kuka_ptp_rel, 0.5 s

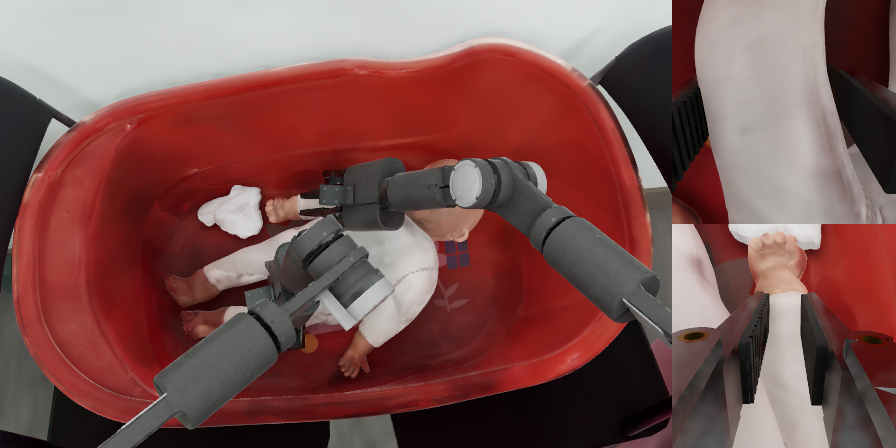R joints -42 99 53 -18 57 35 -85, 676 39 67, 38 51 -78, 93 -18 34, 17. L joints -122 -111 148 -45 -7 84 -151, 527 105 33, 10 17 -98, 99 6 11, 57. Camera 175 76 1104, 41 -6 -91, -15 -99 0

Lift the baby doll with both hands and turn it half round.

R: PTP_REL {A1 -0.69, A2 -2.42, A3 -3.38, A4 -6.89, A5 -1.34, A6 2.46, A7 5.96}
R: GRIP(31.8)
L: PTP_REL {A1 0.11, A2 0.05, A3 0.11, A4 -0.03, A5 -0.05, A6 0.12, A7 -0.05}
L: GRIP(52.6)
